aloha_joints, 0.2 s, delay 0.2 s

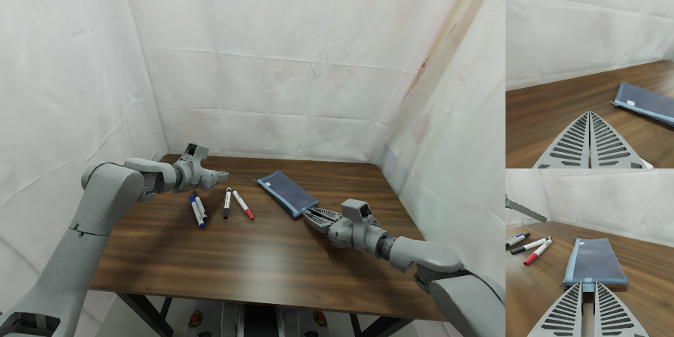R joints -104 -21 11 -128 10 -27 33, 330 -169 24, 75 50 -43, 55 -83 0, 19. L joints 67 25 3 -126 -24 68 -15, 457 118 87, 70 -44 -57, -49 -87 7, 0. Base. Camera -111 24 567, 78 -1 -62, -1 -100 0
[1.171, 0.431, 0.056, -2.195, -0.427, 1.189, -0.263, 0.00, -1.810, -0.365, 0.194, -2.226, 0.175, -0.468, 0.578, 0.16, 0.000, 0.000, 0.000]

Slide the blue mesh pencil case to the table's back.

[0.904, 0.534, 0.279, -1.912, -0.461, 1.100, -0.352, 0.00, -1.615, -0.440, 0.103, -2.090, 0.181, -0.482, 0.668, 0.06, 0.000, 0.000, 0.000]
